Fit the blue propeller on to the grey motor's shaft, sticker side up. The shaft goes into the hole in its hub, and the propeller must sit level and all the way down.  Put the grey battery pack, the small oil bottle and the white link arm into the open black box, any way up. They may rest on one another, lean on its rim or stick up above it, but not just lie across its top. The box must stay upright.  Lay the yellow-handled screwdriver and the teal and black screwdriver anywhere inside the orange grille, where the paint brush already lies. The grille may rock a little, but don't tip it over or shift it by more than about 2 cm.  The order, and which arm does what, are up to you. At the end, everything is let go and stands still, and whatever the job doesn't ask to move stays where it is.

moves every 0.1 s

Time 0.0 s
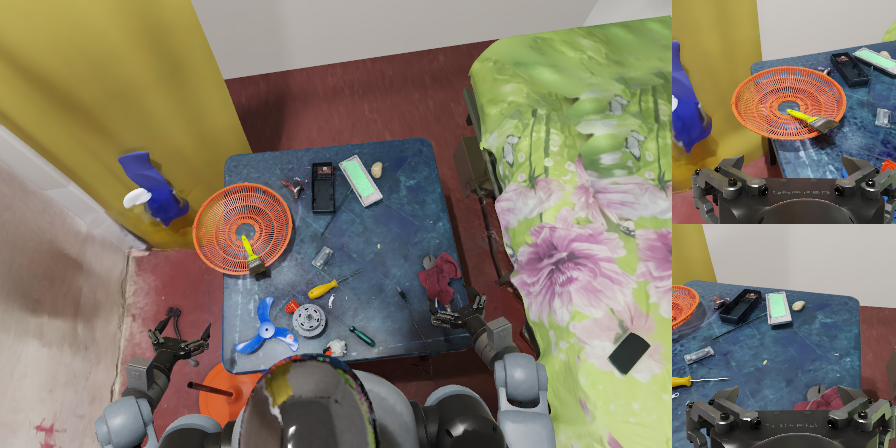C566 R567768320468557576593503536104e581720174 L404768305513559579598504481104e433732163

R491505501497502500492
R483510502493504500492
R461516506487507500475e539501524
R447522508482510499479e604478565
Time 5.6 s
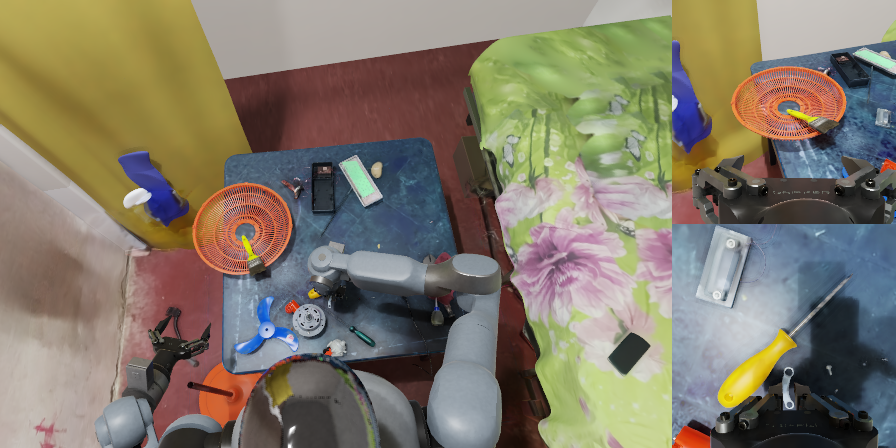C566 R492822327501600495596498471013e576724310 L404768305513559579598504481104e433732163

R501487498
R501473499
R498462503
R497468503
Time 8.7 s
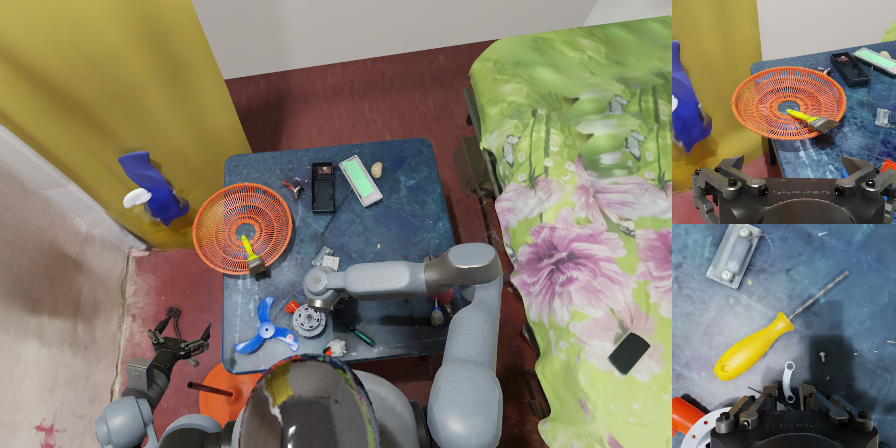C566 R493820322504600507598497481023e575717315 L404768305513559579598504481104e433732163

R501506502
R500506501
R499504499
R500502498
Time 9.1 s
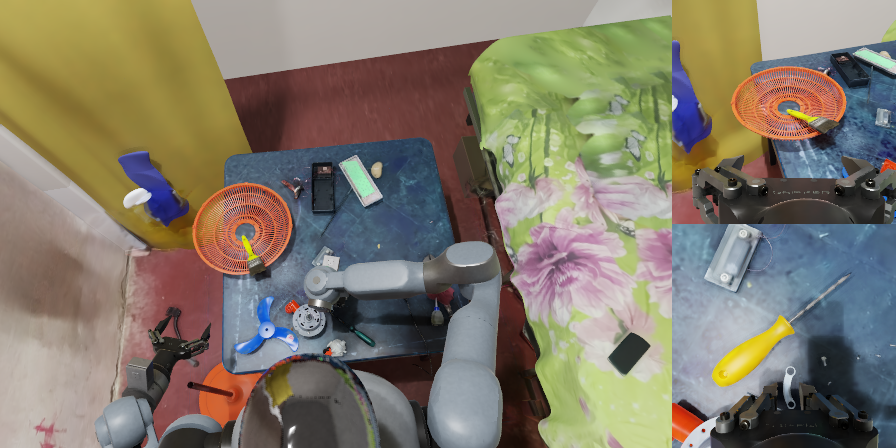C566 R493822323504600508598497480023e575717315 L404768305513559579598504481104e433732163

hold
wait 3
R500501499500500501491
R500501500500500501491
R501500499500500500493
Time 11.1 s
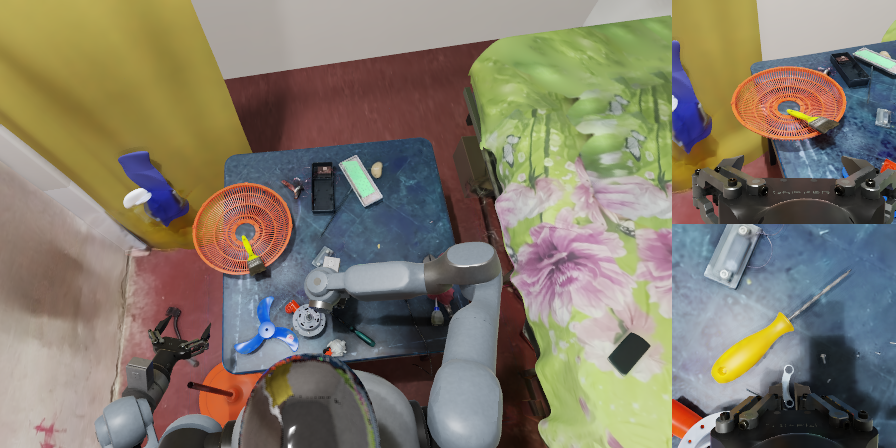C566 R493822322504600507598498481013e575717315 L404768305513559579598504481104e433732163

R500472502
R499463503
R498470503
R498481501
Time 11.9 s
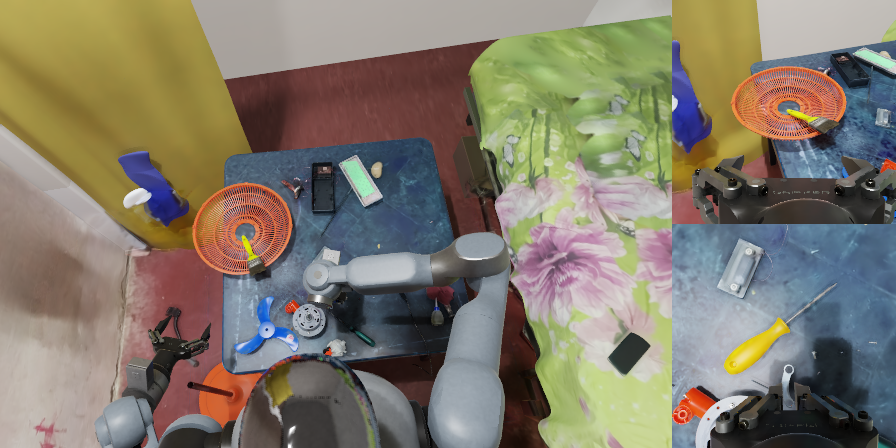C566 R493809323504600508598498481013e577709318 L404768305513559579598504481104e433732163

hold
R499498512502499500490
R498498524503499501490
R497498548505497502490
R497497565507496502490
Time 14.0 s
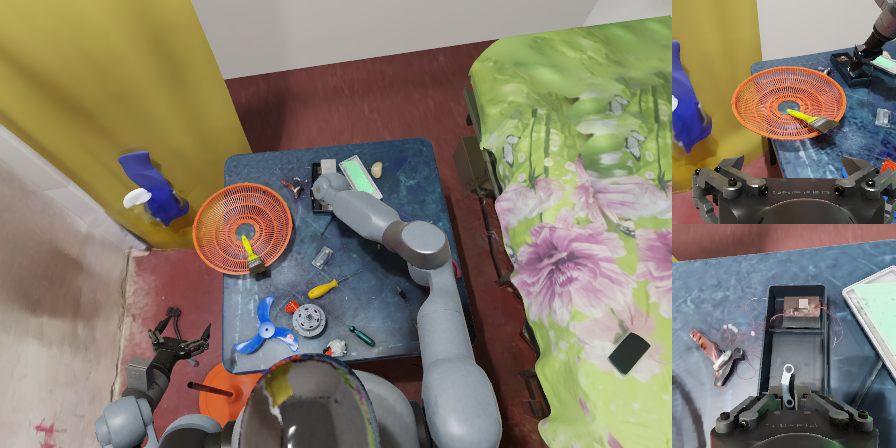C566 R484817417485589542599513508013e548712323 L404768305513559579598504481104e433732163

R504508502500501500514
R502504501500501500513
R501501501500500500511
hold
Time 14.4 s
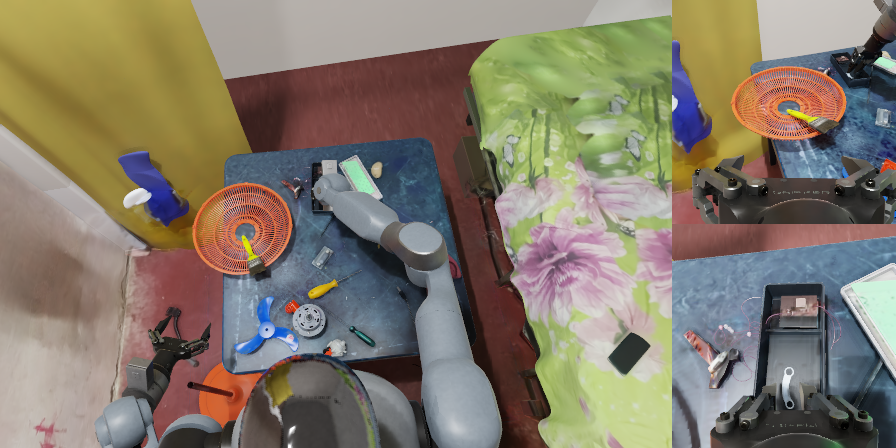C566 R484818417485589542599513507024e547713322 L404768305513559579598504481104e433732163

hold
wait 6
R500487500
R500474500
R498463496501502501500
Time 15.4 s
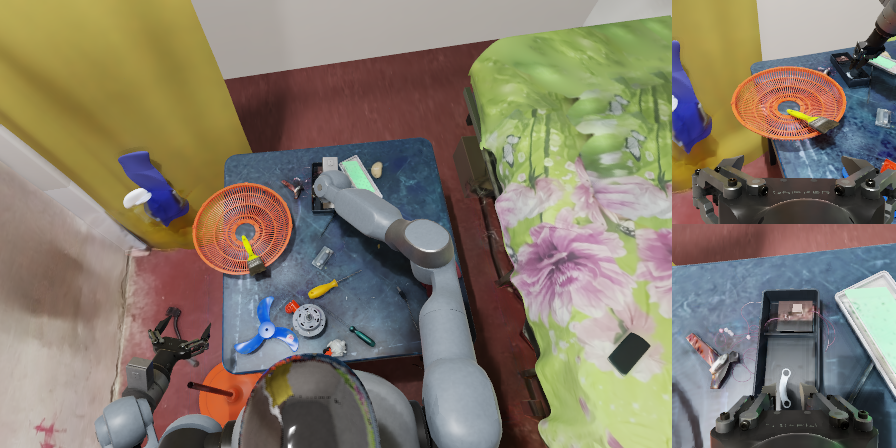C566 R486813417486590542599512506025e550711323 L404768305513559579598504481104e433732163

R496462490501503500500
R491476470500507500509
R489489456499512501509
R488503434498516500518
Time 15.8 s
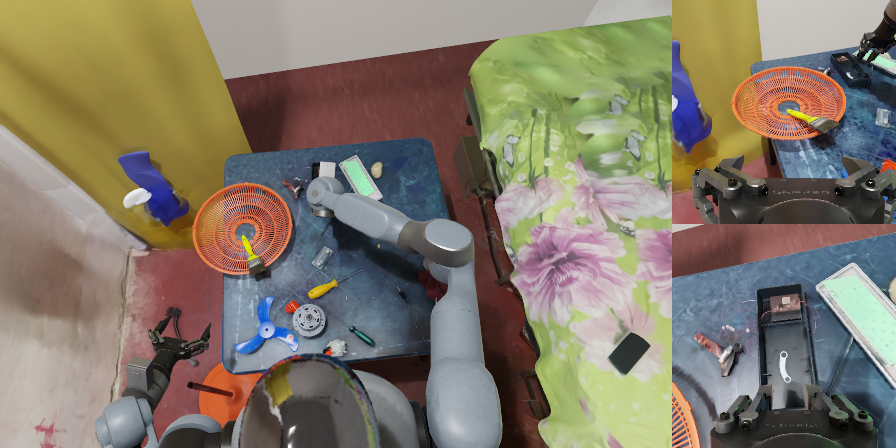C566 R486805405495589545599511489034e559710322 L404768305513559579598504481104e433732163

R489507424498519499514
R485509418498519500516e503535482
R487508420498520500510e497535482
R487509424498519501506
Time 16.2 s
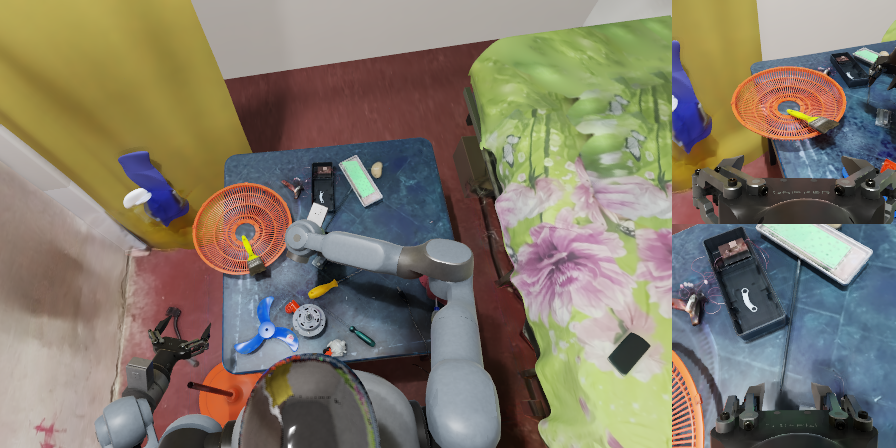C566 R485808374511590542591508459052e560721317 L404768305513559579598504481104e433732163

R487506432499517500500
R492504453499512500500
R494503470498506500500
R499500488499503500500e498493505
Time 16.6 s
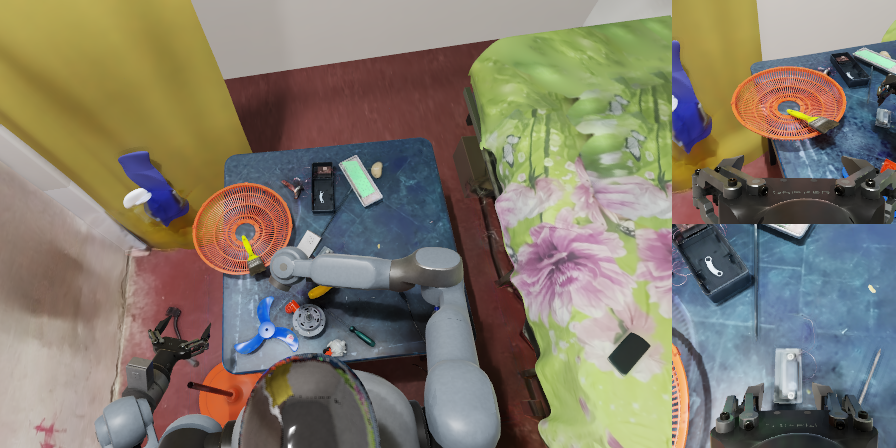C566 R482810357518591538583507445053e557725315 L404768305513559579598504481104e433732163

R499499496e499494504
R499498501
hold
hold
R502510504
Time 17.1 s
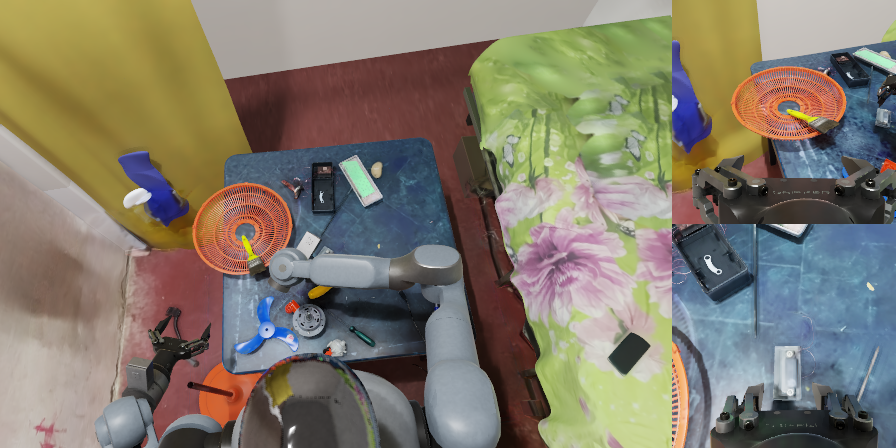C566 R482810357518591538583507445053e556724316 L404768305513559579598504481104e433732163

R505521509500498500500
R509528509
R510528509500499499500
R508521507e500498501
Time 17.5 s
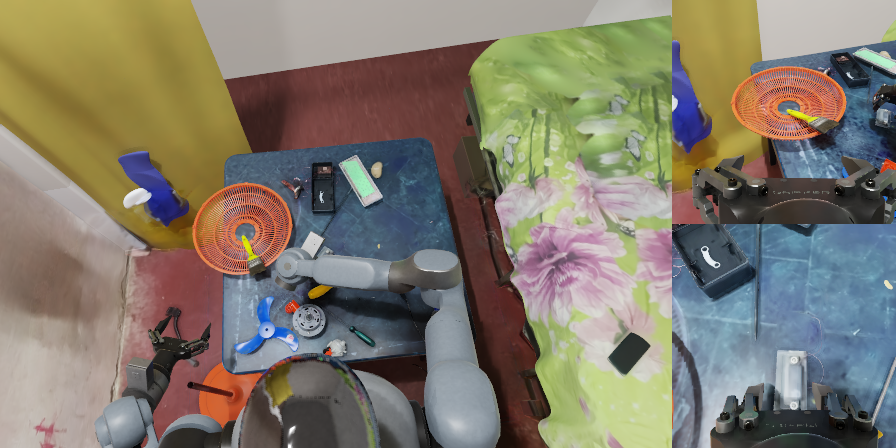C566 R484820361516590539585508447053e556727314 L404768305513559579598504481104e433732163

R506514504e498495504
R502504505500500500460
R501501503500500500460
R501500501500500500460
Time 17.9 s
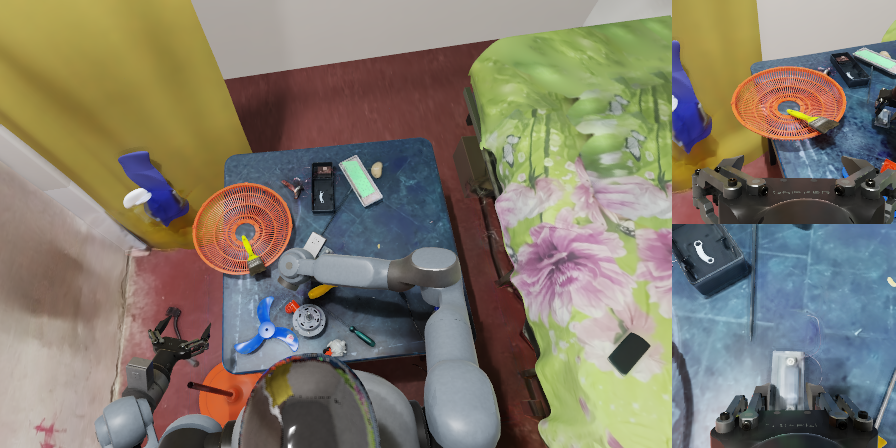C566 R485822362516591539585507448038e556726315 L404768305513559579598504481104e433732163

R501500501500500500462
R500500501500500500462
R501500501500500500462
R501492501
R500484501
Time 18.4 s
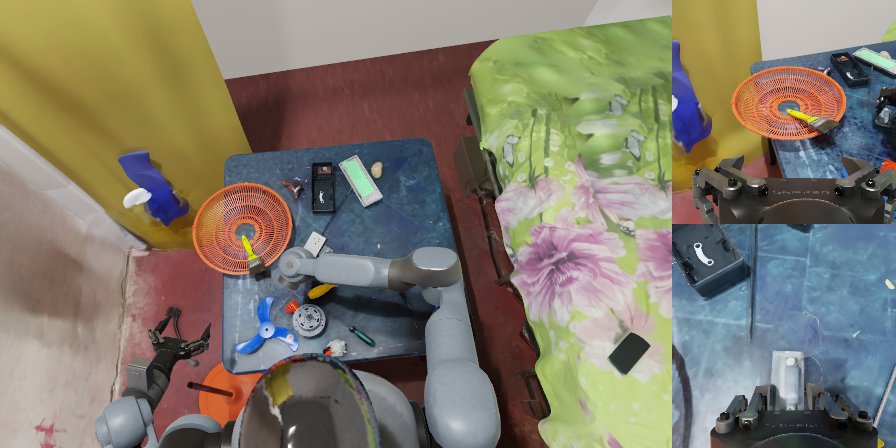C566 R485822362517591539585507448038e556725315 L404768305513559579598504481104e433732163

R498473500
R498466499
R498472500e504479511
R497481501e501480511
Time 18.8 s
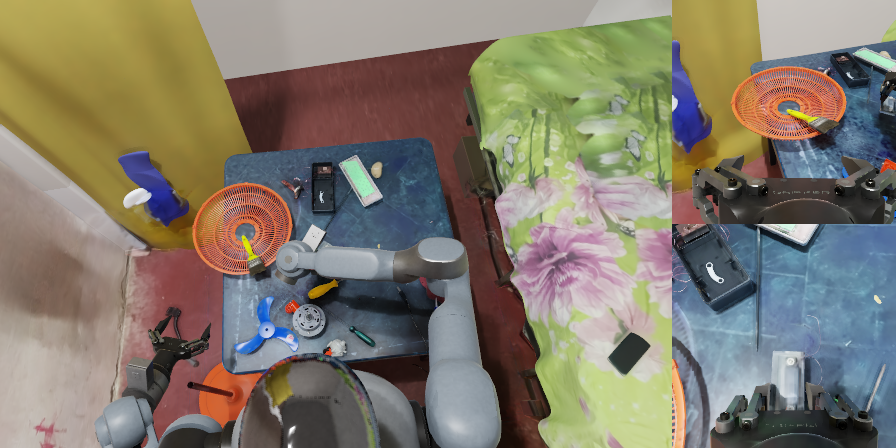C566 R485811362516591539585507447038e558719318 L404768305513559579598504481104e433732163

R499491501
R500497500
hold
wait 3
R500499510501497500490
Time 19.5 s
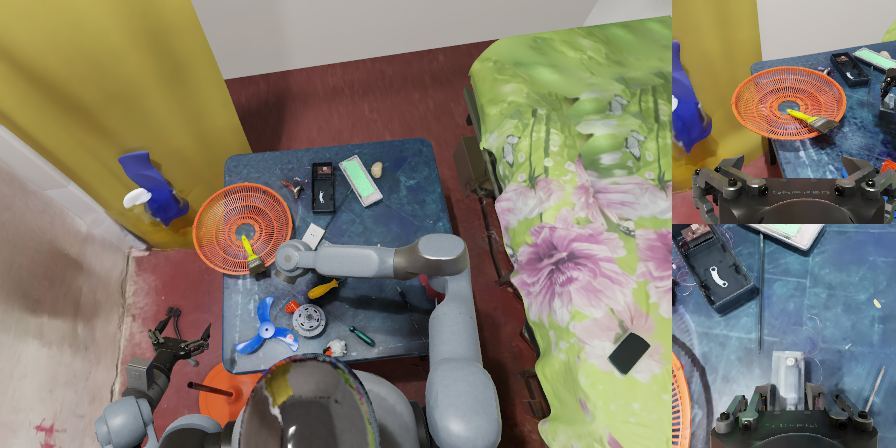C566 R484809362516590540586508449038e559716320 L404768305513559579598504481104e433732163

R501498521502494499490
R503496544504489498490
R504494561505485498490
R507492571506484498490
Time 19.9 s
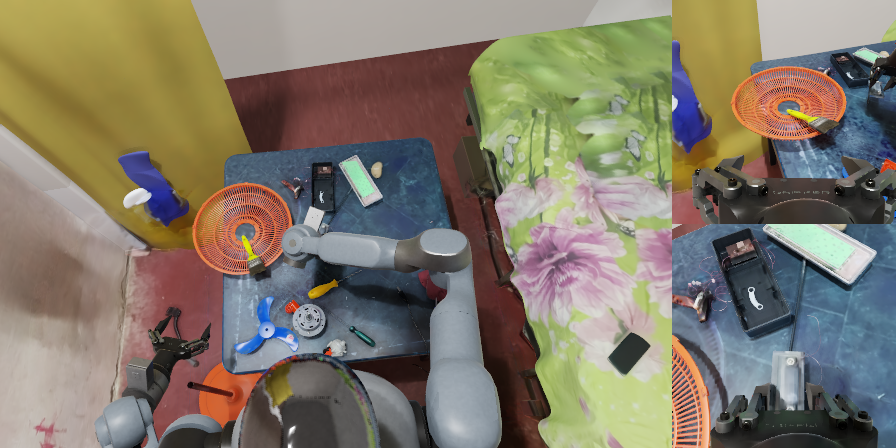C566 R483807377510589545593508464038e559713321 L404768305513559579598504481104e433732163

R508492572507484497490
R508492571507484497490
R506492571506483497490
R506493564505485498490e491500501
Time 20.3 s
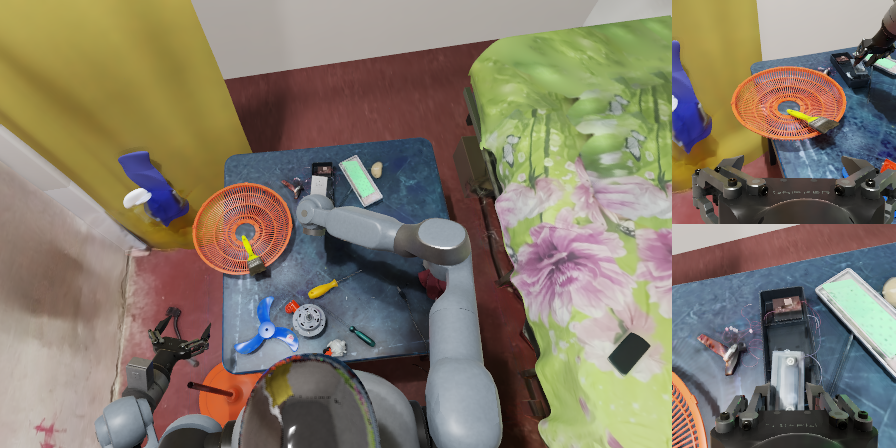C566 R483804408497583555600508494038e557708324 L404768305513559579598504481104e433732163

R508495556505488498490e489505500
R506508536503493499490
R504517523502496499490
R503529510
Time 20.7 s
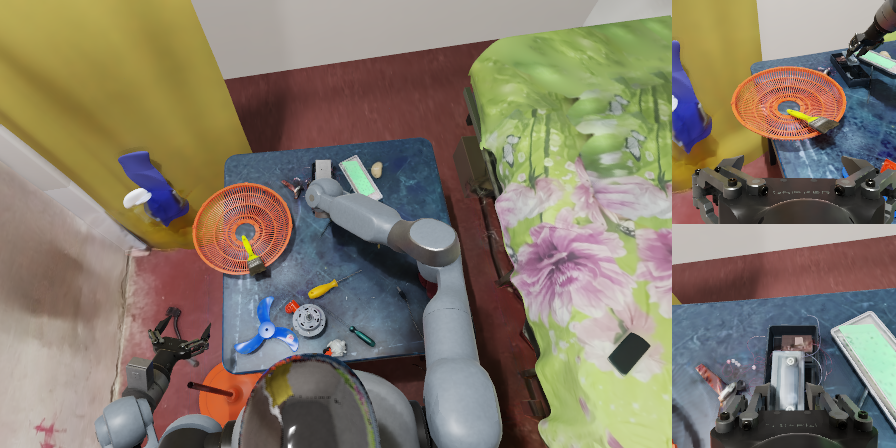C566 R484807422491581558600507505038e552710323 L404768305513559579598504481104e433732163

R504535503
R503529500
R502519500
R502507502500500500514e496509496
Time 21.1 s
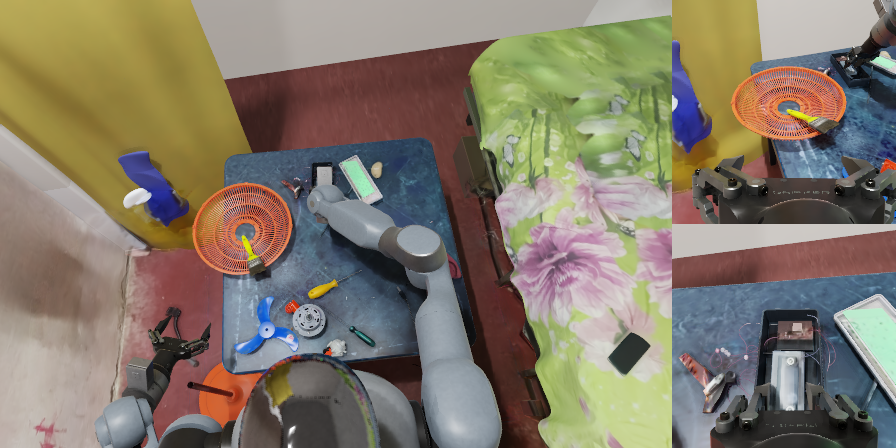C566 R485816423492581558600506506039e546715322 L404768305513559579598504481104e433732163

R502503500500500499509e499507497
R500502499500501500507
hold
hold
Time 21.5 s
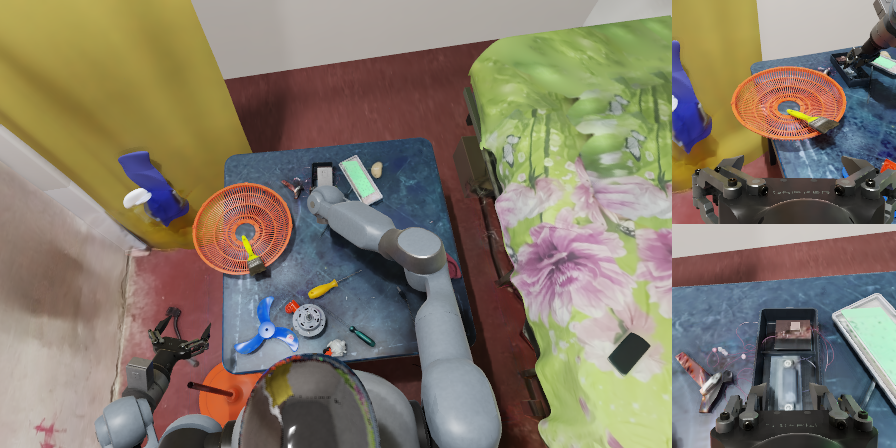C566 R485817423492581558600506505046e547716321 L404768305513559579598504481104e433732163

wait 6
R500488500
R500477500
R501468497499499501500
R504466491
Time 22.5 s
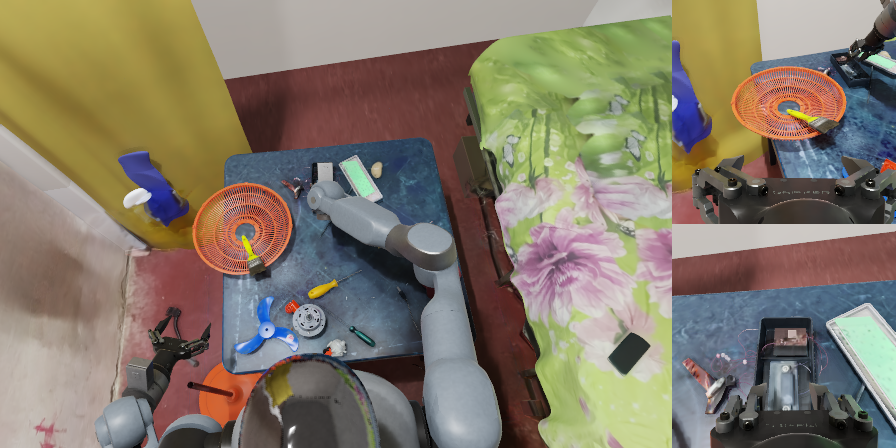C566 R487809422493581558600505505046e553713322 L404768305513559579598504481104e433732163

R514476478497500501500
R519487465496500501500e544502490
R528495452494500500500e552508483
R532500442492501501500
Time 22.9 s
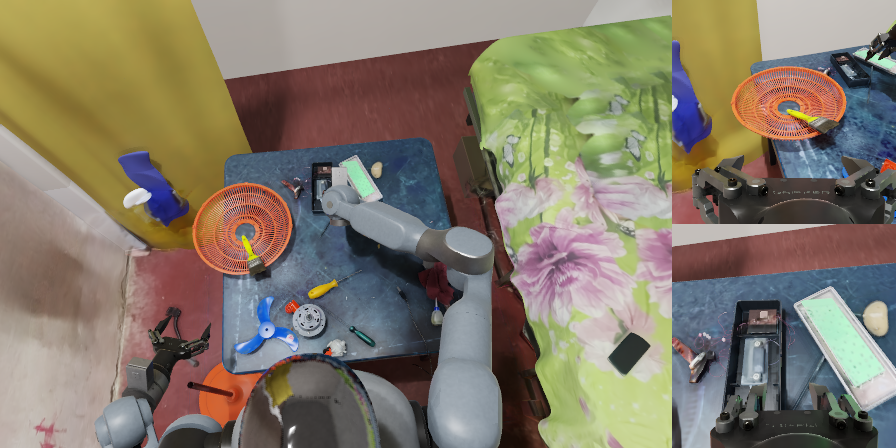C566 R499804407495585552600505502046e572712318 L404768305513559579598504481104e433732163

R534500439492501501500
R534499440493500500500
R534498440493500500505e548504469
R535499440493501501505e546505465
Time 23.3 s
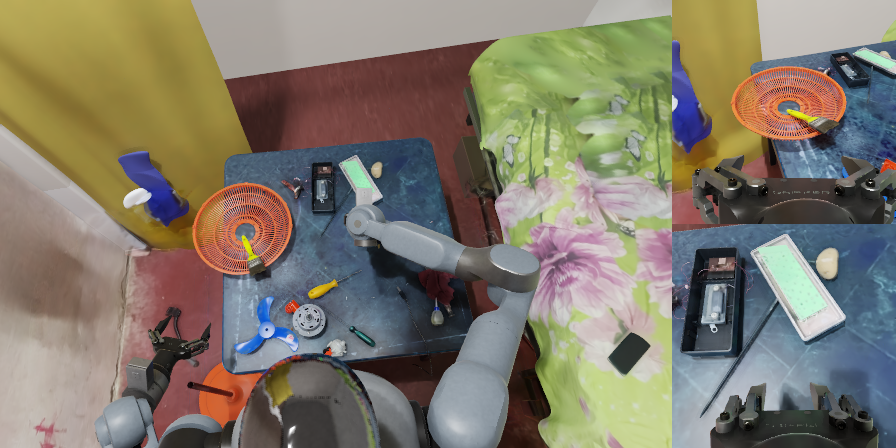C566 R514804387497590544600504499048e590712310 L404768305513559579598504481104e433732163

R536500440493501501505
R536499440493501500500
R536498441493501500500
R537499440492501500500
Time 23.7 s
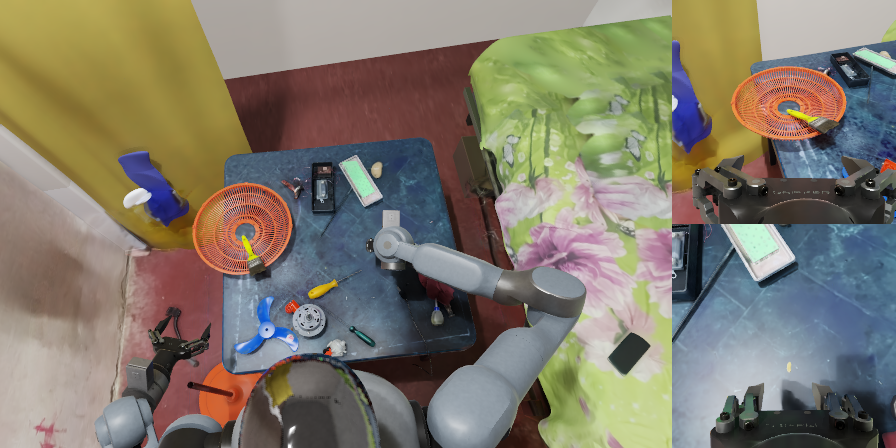C566 R533804361498594533600503495052e610708294 L404768305513559579598504481104e433732163

R539500440492501500500e535489456
R538500440493501500500e533488454
R538500440493501500500
R537499440492501501500
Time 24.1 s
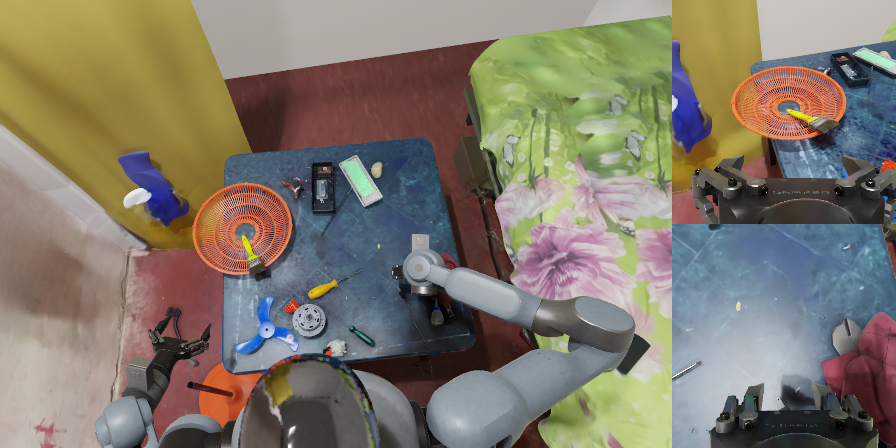C566 R551804338500597524600502492052e623701277 L404768305513559579598504481104e433732163

R538499440492501500500
R539500440492502500500
R534501444493501500500
R532500450494501500500
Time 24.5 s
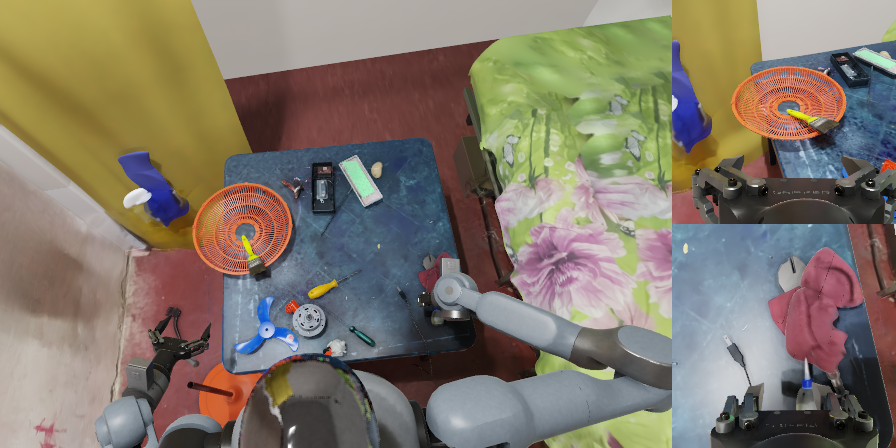C566 R566804319501599515599501490052e631689262 L404768305513559579598504481104e433732163

R520500465495501500500
R513500478497501499500
R503500489
R501500494
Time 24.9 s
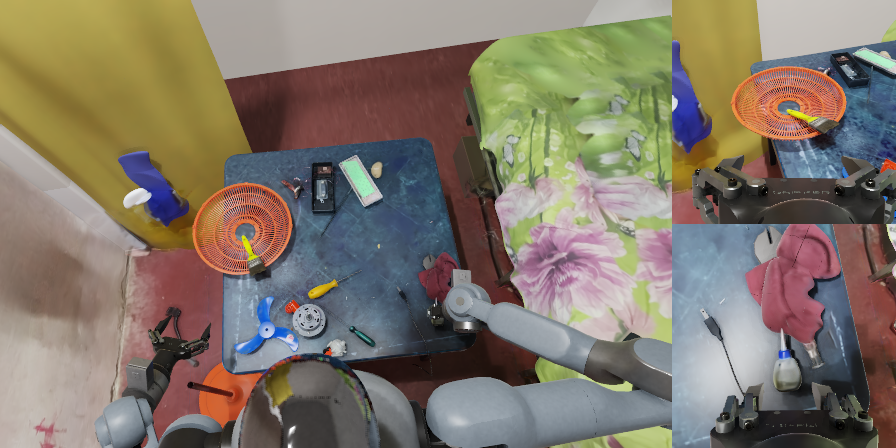C566 R572804309502599510599500489052e632683256 L404768305513559579598504481104e433732163

R499499498
hold
hold
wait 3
R501509500500495501500
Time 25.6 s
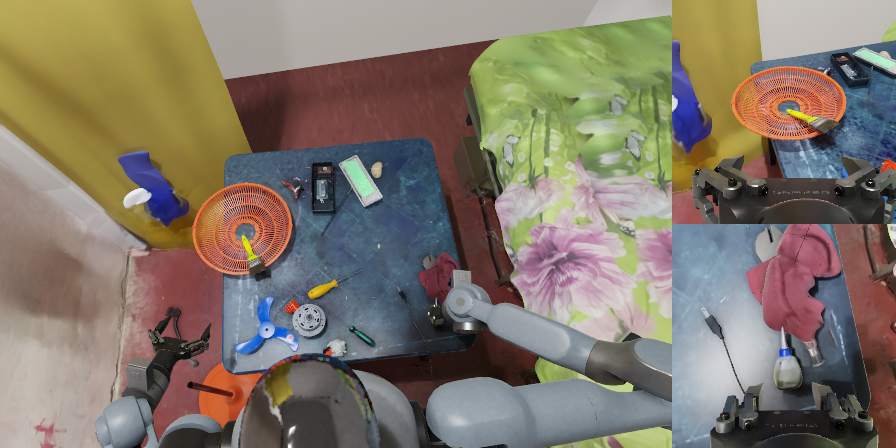C566 R572804309501599511600500490052e632683256 L404768305513559579598504481104e433732163

R501519499500490500500
R504528499499493499500
R501532500499496500500
R503525501
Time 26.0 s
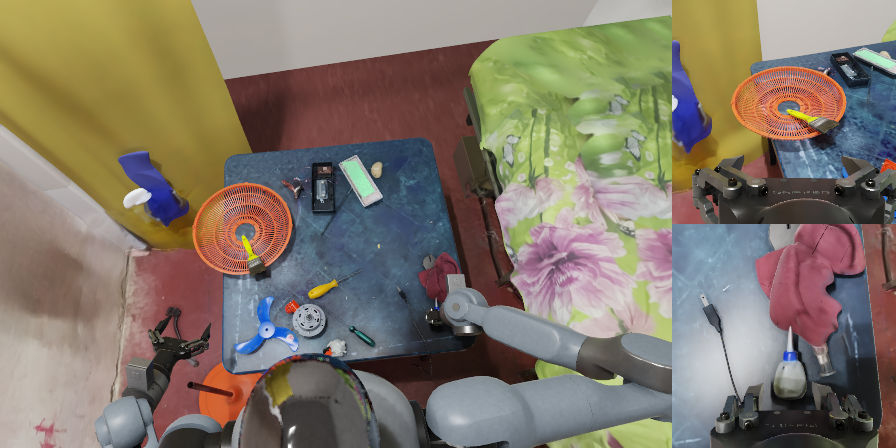C566 R572815309500599510600500500052e632687259 L404768305513559579598504481104e433732163

R502516500
R501507502500500500460
R501503501500500500460
R501502500500500500460
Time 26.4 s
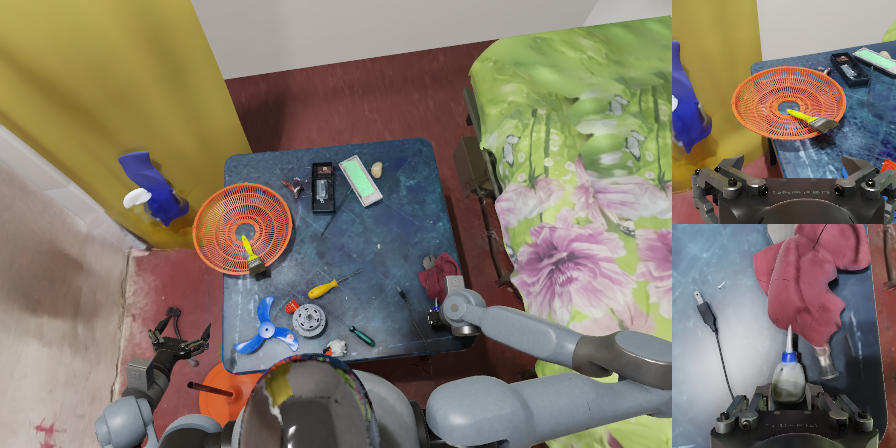C566 R572817309500599510600500500036e631689260 L404768305513559579598504481104e433732163

R501501500500500500464
R501501500500500500464
R501501500500500500464
R501493500
R501486500
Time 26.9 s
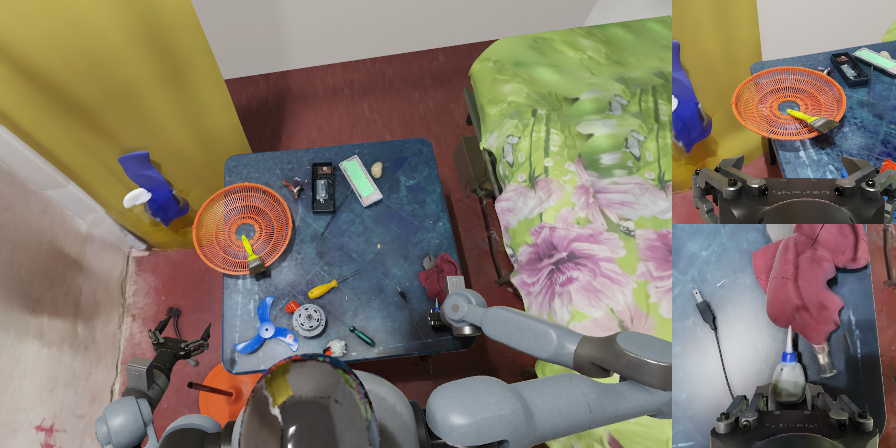C566 R573816308500600510600500500036e631687260 L404768305513559579598504481104e433732163

R500473502
R498464503
R497471503
R497481503
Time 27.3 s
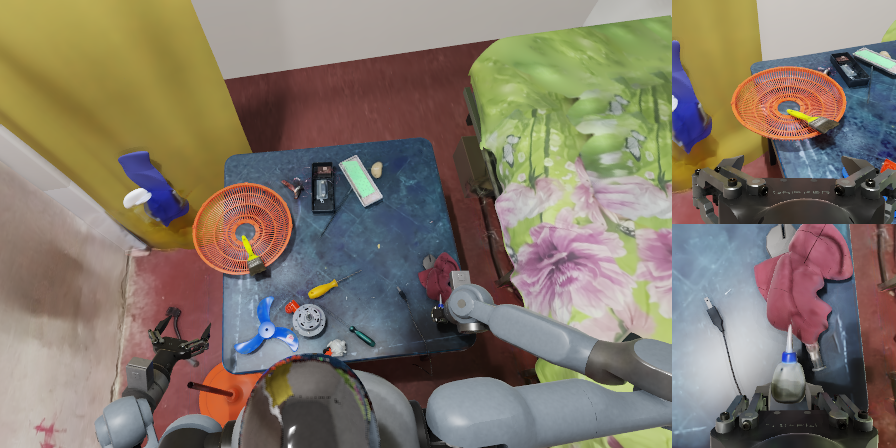C566 R573806309500600510600500500036e633682256 L404768305513559579598504481104e433732163

R498491502
R499495503
R498498501
R498498501
R499498502
R499498502
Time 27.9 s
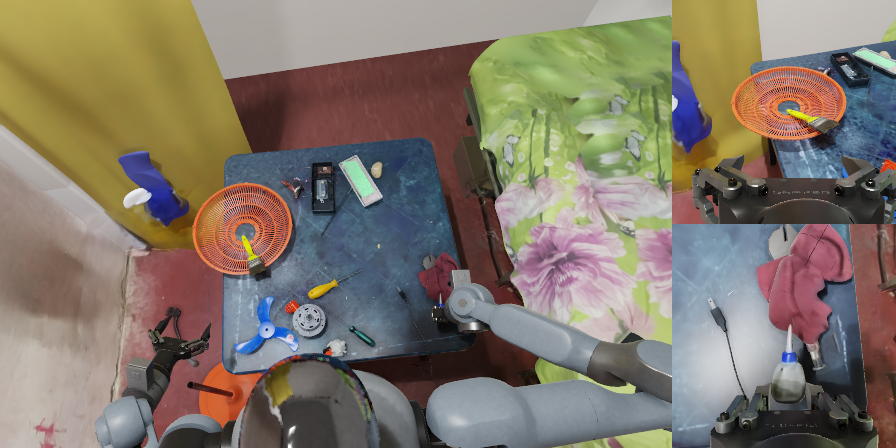C566 R573804309500599510600500500036e633681255 L404768305513559579598504481104e433732163

R499498501
hold
hold
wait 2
R494500509
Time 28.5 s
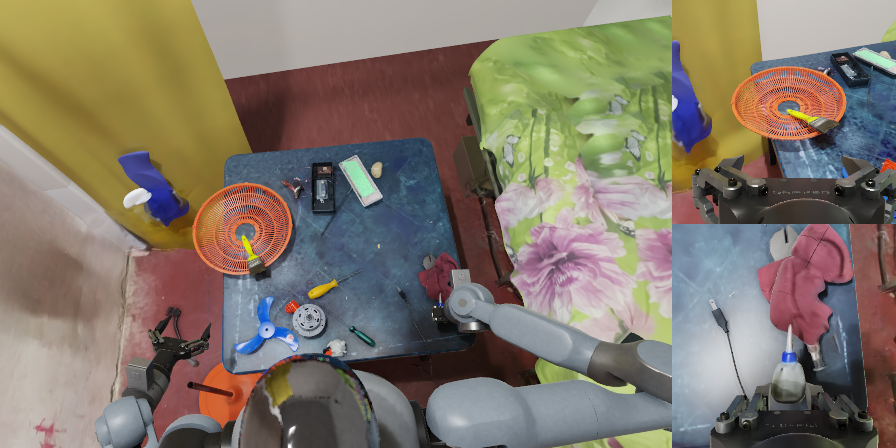C566 R572804309500599510600500500036e632683256 L404768305513559579598504481104e433732163

R487500517501500500490
R471501535504500500490
R462501547505500500490
R455500555505499501490
